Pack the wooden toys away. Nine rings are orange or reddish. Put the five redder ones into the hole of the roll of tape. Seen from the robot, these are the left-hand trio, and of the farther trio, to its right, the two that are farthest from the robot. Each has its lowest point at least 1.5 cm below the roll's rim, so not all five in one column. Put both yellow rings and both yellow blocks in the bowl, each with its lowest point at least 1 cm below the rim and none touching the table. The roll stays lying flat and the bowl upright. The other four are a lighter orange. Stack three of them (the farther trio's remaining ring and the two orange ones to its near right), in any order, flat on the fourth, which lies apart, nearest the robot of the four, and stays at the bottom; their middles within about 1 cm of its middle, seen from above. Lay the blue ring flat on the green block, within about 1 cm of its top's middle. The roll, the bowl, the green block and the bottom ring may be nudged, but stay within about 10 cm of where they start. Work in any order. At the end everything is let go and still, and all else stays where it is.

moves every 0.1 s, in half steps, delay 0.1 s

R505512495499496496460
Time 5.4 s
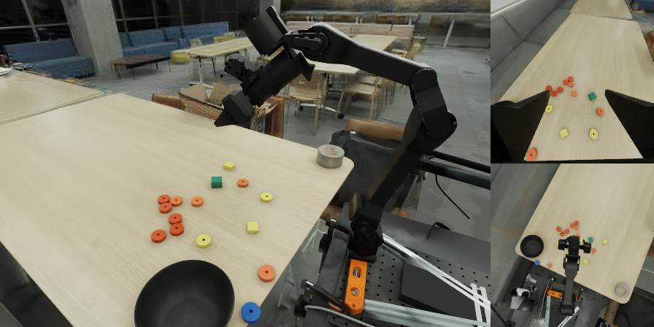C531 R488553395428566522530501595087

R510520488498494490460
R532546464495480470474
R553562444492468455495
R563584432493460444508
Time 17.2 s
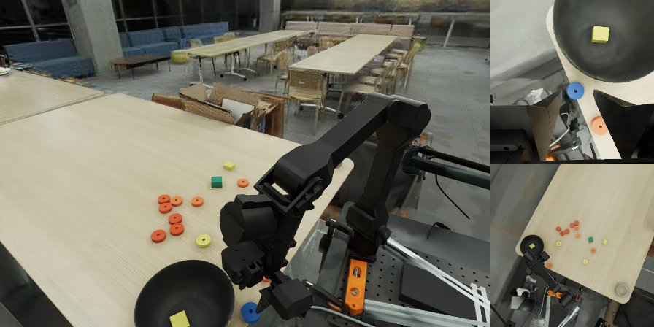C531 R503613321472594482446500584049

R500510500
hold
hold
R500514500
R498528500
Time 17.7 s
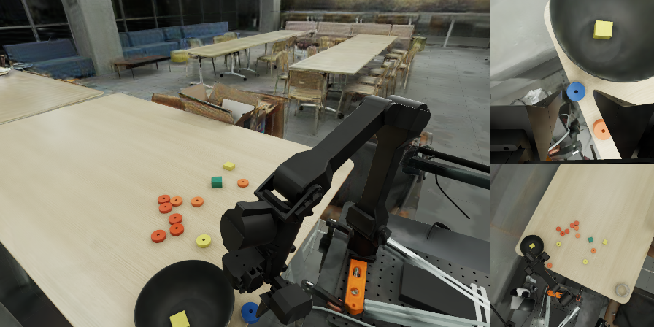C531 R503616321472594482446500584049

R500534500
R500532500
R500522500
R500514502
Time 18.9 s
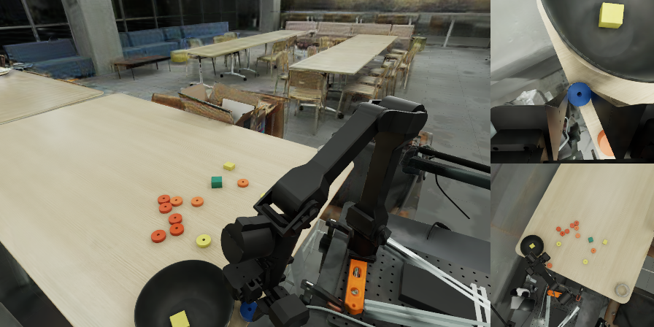C531 R503623322472594482446500584031

R500480500500500500469
R500462502500500500469
R500430502
R502410502
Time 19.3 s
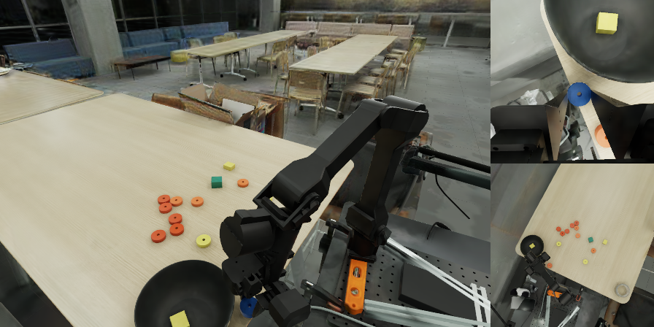C531 R503618322472594482446500584031

R499406508
R499416516500504500490
R489450555500514500490
R480476587500522500490
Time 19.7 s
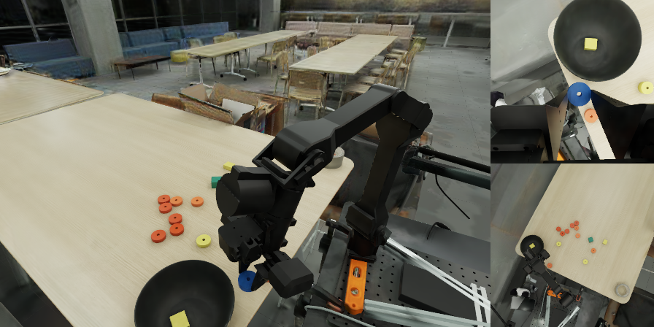C531 R502600326471594483449500586031

R470496621500530498490
R466500636500534500490
R465502642500536500490
R467502642500536500490
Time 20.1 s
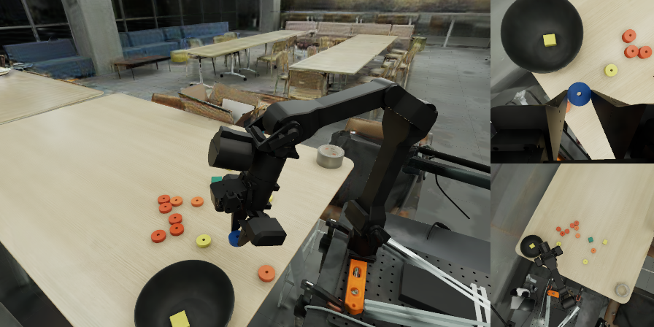C531 R495599353468594490471500596031

R465500642500536500490
R464500644500536500490
R463498642500536500490
R465498642500536500490
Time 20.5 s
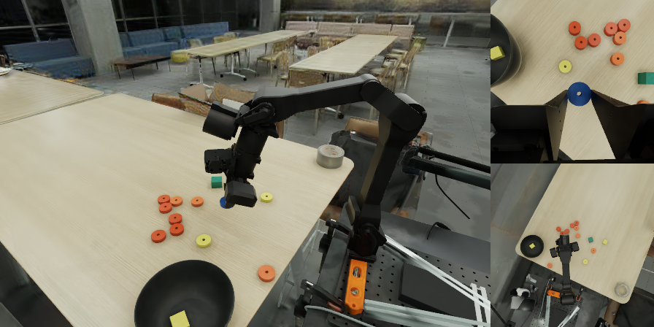C531 R489599378466594497493500600031

R465506642500536500490
R465518642500536500490
R465542640500534500490
R464558636500534500490
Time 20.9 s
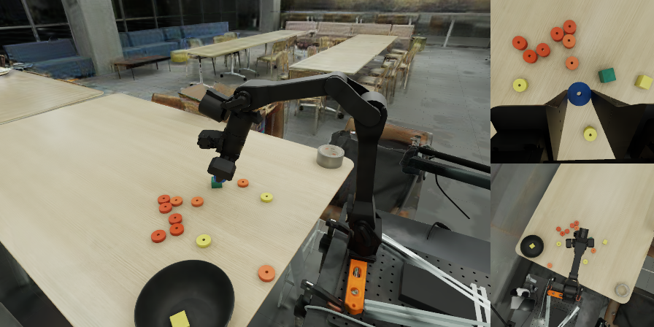C531 R481604410467594507521500598031

R473564604500526500490
R480560572500520500490
R490542536500510500490
R496526513
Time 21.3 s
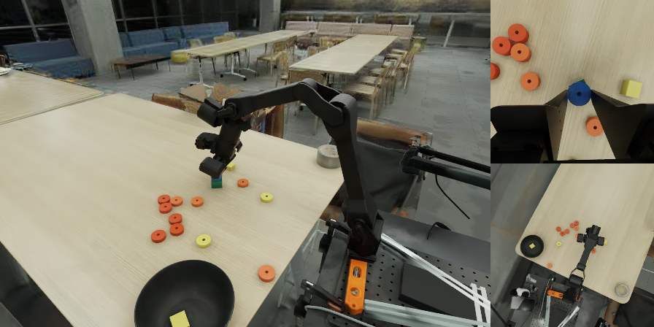C531 R477615426469594511534500594031

R500510502
R500504498
hold
hold
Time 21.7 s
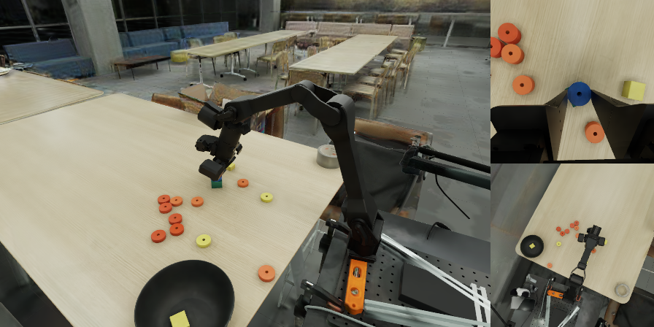C531 R477617427468594512535500594031

R500502500500500500519
R500500500500500500519
R506484499500502500518
R512470500500504500500
R541464505500518500500
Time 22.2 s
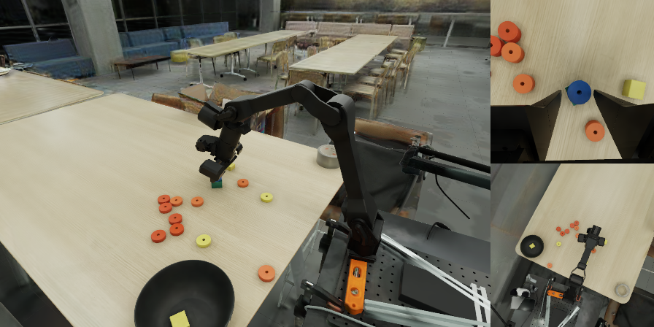C531 R478616426469594511535500594050

R570470508500528500500
R589494509500536500500
R590514507498536500500
R562528504500526500500
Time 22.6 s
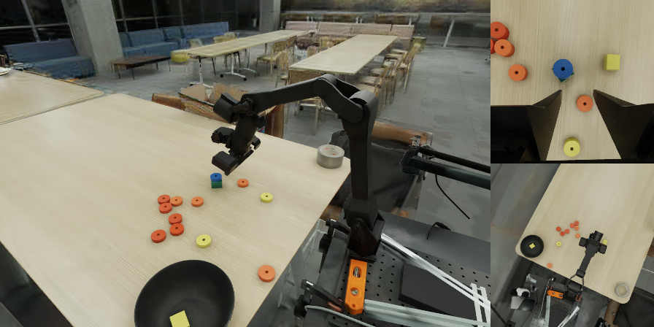C531 R492612427472594517552500585049

R533530502500514500500
R511518502
R502504502
hold
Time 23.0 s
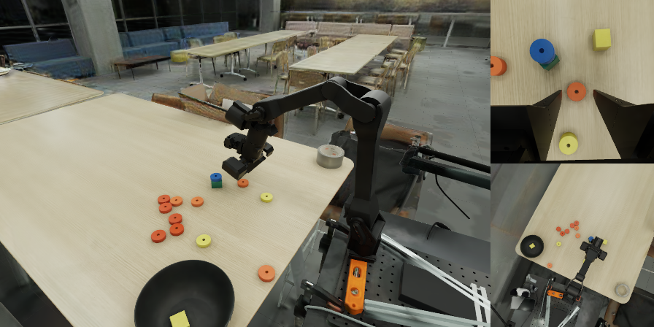C531 R498616428474595520561500579049

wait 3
R498512500
R498526500
R500534498
R500530500
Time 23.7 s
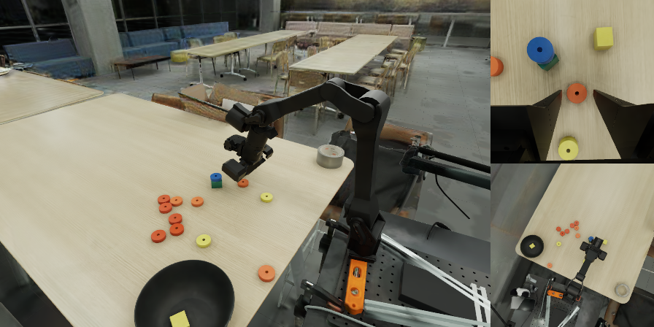C531 R498619428474594520561500580049

R500520500
R500514500
R500508500
R500504500
